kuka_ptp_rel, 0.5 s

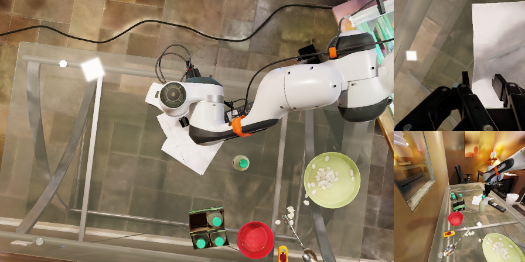R joints -3 59 -15 -68 17 127 -22, 738 -168 13, 0 1 -100, -4 100 1, 36. Camera 728 -5 1508, -1 -5 -100, -93 37 -1

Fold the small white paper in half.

PTP_REL {A1 -0.39, A2 -0.41, A3 0.25, A4 0.13, A5 0.47, A6 -0.60, A7 -0.35}
GRIP(0.4)
